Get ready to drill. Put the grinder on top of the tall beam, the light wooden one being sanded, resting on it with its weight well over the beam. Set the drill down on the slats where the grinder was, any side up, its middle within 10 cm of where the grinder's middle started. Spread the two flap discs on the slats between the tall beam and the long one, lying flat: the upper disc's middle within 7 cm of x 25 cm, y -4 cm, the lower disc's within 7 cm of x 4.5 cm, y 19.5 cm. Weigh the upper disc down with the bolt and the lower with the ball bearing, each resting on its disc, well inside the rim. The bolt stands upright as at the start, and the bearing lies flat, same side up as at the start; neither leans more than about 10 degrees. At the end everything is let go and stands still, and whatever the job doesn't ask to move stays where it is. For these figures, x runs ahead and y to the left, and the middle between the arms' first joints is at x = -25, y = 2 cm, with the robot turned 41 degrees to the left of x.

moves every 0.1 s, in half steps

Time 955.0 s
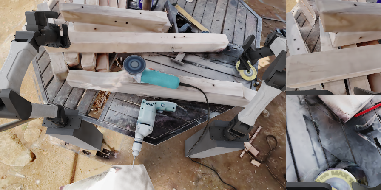C566 R656723398462587531561498579073 L404675396504568574600500495074

R546512471501498506500
R545514474
R541516479497498508500
R540516481497498508500
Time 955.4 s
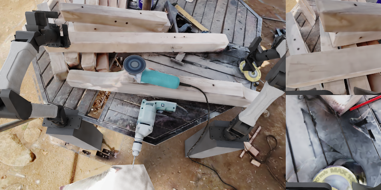C566 R662723396459585534561497579073 L404675396504568574600500495074

R532516483497498506500
R525516483
R514498488498498496500
R508478494501498493500
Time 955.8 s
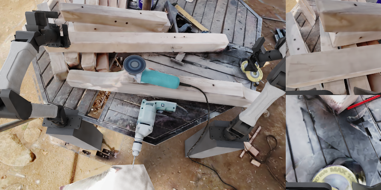C566 R664723396457583536561497579073 L404675396504568574600500495074

R502452499503500492500
R493424504506500490500
R488408507506500490500
R486394507504500491500
R488404507505500493500
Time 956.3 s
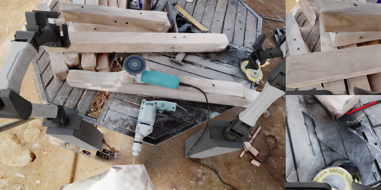C566 R663717398459583537560494580073 L404675396504568574600500495074

R490428498
R493452486
R494462485
R496462488
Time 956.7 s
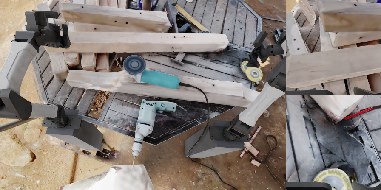C566 R663714398459583537559493580073 L404675396504568574600500495074

R496462488
R498462492
R499466498
R501480502
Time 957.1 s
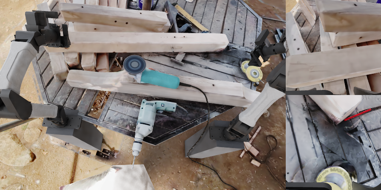C566 R662710397461584537560493579073 L404675396504568574600500495074

R499496503
R498508501
R498510501
R500510500
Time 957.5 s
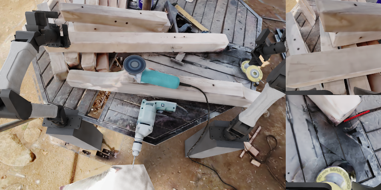C566 R662708397461584538560492579073 L404675396504568574600500495074

R501510502
R501508502
R501508502
R500508500
R501508502
R501508502
R505504497499510503462
R512500493500520504463
R521494489501534506476
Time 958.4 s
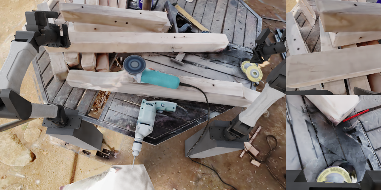C566 R662708397461584538564494577033 L404675396504568574600500495074

R527488486503544505500
R536476483507552505507
R544458486512558501500
R550450492513558500500
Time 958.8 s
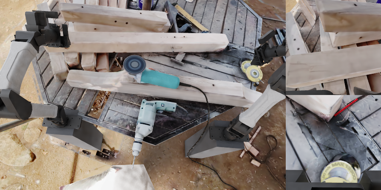C566 R665709393467584544580500560036 L404675396504568574600500495074

R548452493514560502500
R547460491514558506500
R544468486512558510500
R544472486512558514500
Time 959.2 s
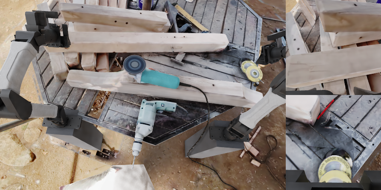C566 R670705391476581553593503537036 L404675396504568574600500495074

R543472487515556515500
R540474486515554519500
R536474486517550523500
R533476490521546527500
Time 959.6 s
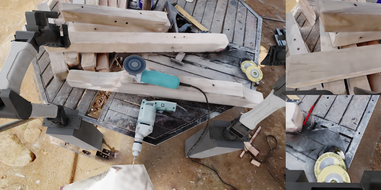C566 R675705388483579559598511514036 L404675396504568574600500495074

R527478491523544531500
R523478492527540533500
R520478494528536535500
R518476495530534536500
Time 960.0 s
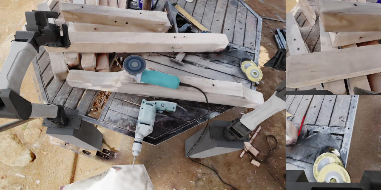C566 R680706384484573566596528492036 L404675396504568574600500495074

R519476497530534536500
R519476497530532536500
R519474497530532536500
R518478495530530536500
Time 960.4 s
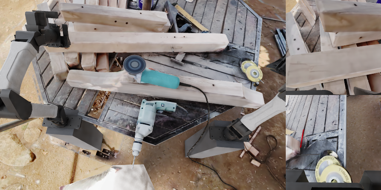C566 R683707382484563576584549477036 L404675396504568574600500495074

R515482494530528536500
R515488494530524536500
R514490497530522536500
R514496497529520534500
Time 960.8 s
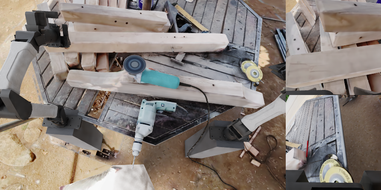C566 R685708380485552584569566471036 L404675396504568574600500495074

R513506495527516538500
R510518493525514539500
R509526491525512539500
R503530489525510539500
